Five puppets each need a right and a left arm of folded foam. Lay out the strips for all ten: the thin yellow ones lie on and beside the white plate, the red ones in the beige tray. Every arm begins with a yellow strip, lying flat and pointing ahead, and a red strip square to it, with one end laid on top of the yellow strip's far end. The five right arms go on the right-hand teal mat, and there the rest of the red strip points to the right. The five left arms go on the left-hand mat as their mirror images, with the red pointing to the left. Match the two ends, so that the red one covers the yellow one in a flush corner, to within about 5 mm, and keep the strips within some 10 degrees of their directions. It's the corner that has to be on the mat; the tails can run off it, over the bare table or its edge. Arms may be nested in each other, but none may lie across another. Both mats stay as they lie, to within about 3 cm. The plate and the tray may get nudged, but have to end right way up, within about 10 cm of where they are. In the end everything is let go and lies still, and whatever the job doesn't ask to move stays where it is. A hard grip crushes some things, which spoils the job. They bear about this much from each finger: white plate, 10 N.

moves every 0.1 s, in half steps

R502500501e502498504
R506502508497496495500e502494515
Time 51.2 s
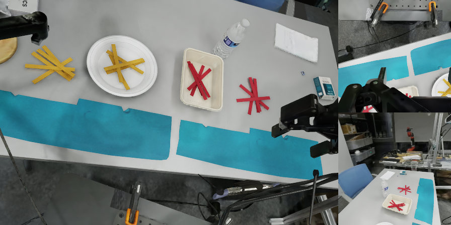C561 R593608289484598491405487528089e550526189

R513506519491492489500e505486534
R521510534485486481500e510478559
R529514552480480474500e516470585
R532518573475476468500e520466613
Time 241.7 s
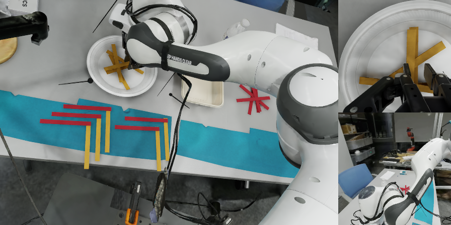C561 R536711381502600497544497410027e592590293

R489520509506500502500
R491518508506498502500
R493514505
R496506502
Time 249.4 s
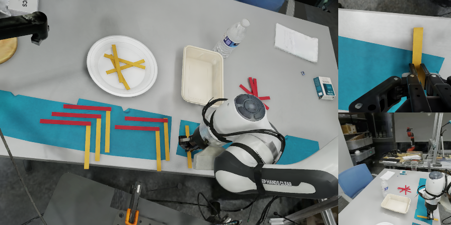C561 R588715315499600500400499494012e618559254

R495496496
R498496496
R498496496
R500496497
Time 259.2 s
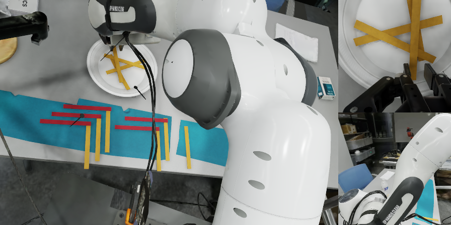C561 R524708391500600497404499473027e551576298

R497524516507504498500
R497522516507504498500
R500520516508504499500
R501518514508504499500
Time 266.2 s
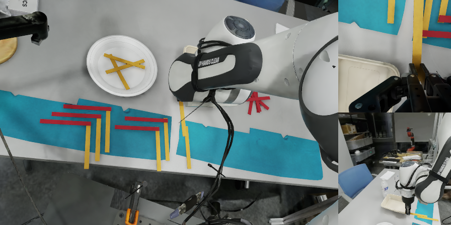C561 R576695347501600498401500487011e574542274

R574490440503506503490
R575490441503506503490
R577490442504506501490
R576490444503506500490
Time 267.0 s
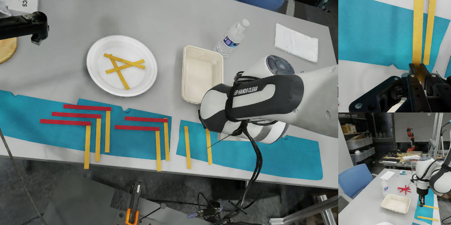C561 R597696328500600498400500492011e582538266

R558542461503506500490
R546556474
R532558491
R521560503
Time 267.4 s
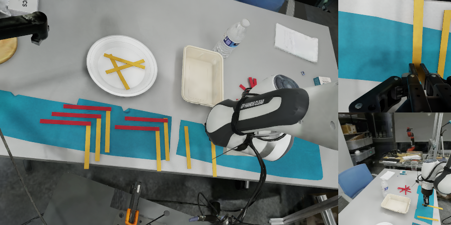C561 R603702321499600499400499495011e585540267

R518558510
R517552517
R518546521
R518540521
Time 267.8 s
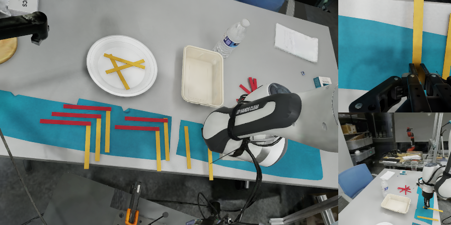C561 R603708320499600499400499494011e588544270

R518532521
R518530521
R517530520
R517530520
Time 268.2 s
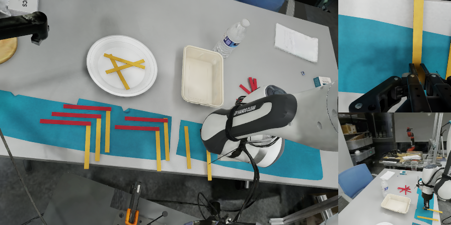C561 R603710320499600499400499494011e588546272

R517530520
R518526519
R518520519
R518516519
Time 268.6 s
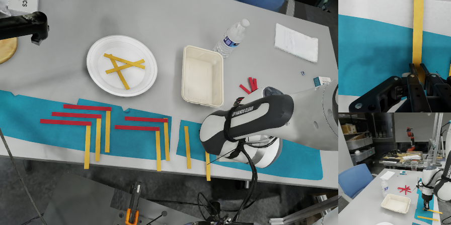C561 R603713320498600499400498494011e589548274

R517512517
R515512519
R515512519
R512510516
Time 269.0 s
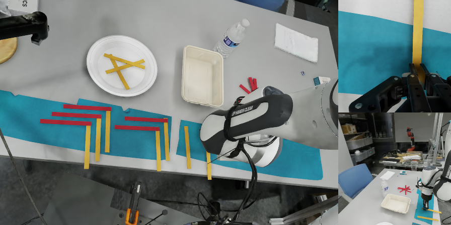C561 R605713322499600499400499494011e589549274

R509510511
R503506505
hold
hold
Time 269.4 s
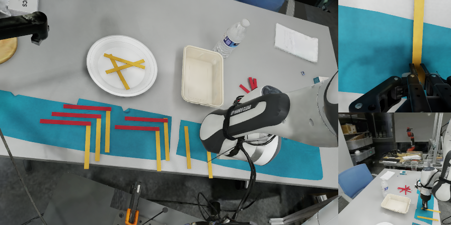C561 R605715323500600500400500494011e589550276

hold
R498496499
R500496497
R500496497
R500496497
R500496497
R500496497
R500496497
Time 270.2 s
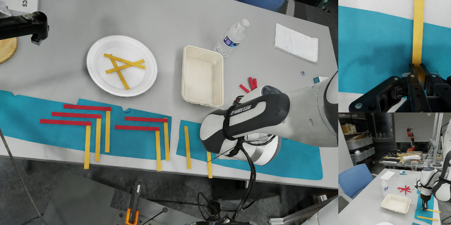C561 R605715323500600500400500494011e589550276

R500496497500500500514
R500496497500500500510
R500496497500500500510
R500496497
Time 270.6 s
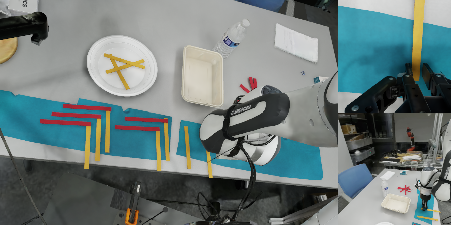C561 R605715323500600500400500494022e589550276

R500474497
R498454499
R494410500500488500500
R490376499499476502500
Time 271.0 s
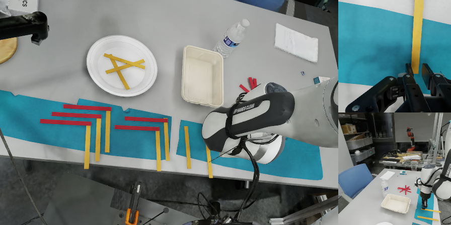C561 R605709324501600501400501492021e587546272

R472362510496464502506
R460358518496456502506
R444390528494454500505
R433422534496456502500
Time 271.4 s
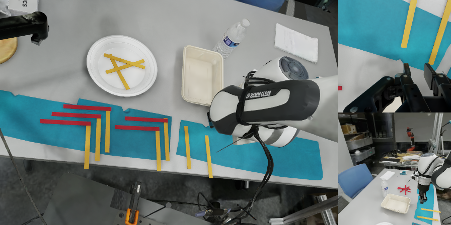C561 R600690330502600502404502473027e582535261

R448458523495470503500
R447482528495472503500
R444494536495470503500
R435500550495466503500
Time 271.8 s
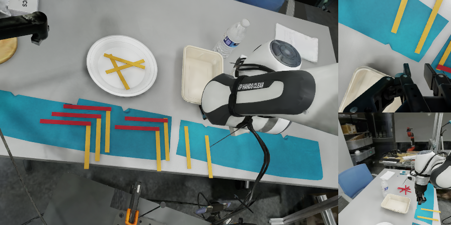C561 R591685334502600502409502459027e578532260

R428500564495464503500
R425504570495464503500
R427510574495462503500
R427514574495462503500
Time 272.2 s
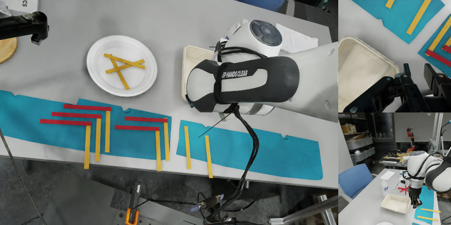C561 R580684342502600502417502444027e576534263

R429516576495462503500
R429516576495462503500
R429514576495462503500
R426514576495464503500
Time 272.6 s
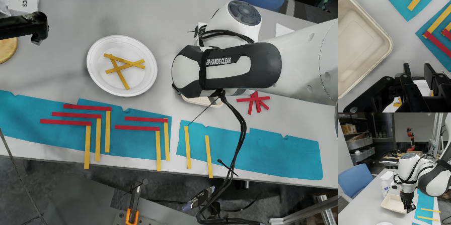C561 R570684351502600502428502430027e575537268

R426514576495464503500
R426514576495464503500
R424514577495462503500
R424514577495462503500
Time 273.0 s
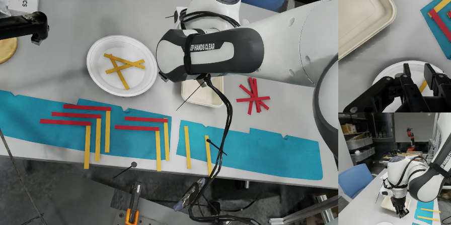C561 R559684361502600502441503419027e573541273

R424516577495462503500
R424516577495462503500
R423516576495464503500
R423516576495464503500
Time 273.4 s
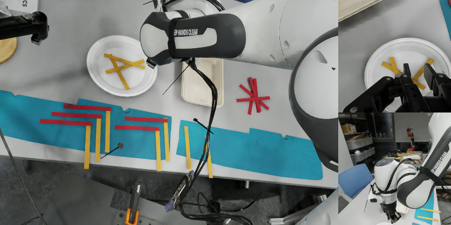C561 R549684370502600502456503410027e571546279

R422516578495464503500
R424516575495464503500
R431518570495468503500
R443518559495474503500
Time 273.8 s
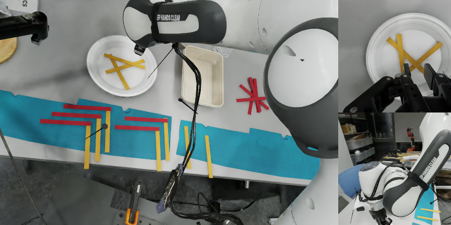C561 R538684379502600502471503404027e568551284

R454518550495480503500
R460516542493484505500
R466516536493486505500
R470514532495490503500
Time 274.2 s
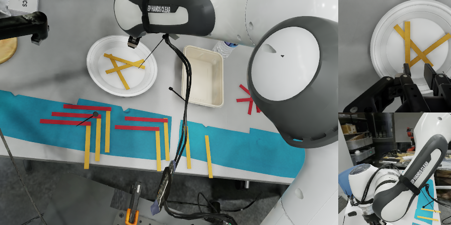C561 R534684384502600502478502402027e567555288

R473514527495490503500
R477514520495492503500
R479512518495494503500
R479512518495494503500
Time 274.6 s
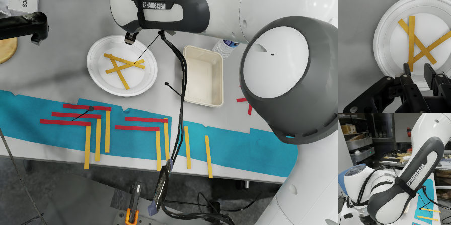C561 R531684386501600502480503402027e566557289

R476512519495496503500
R478512516495496503500
R482512511495496503500
R486512509495496503500
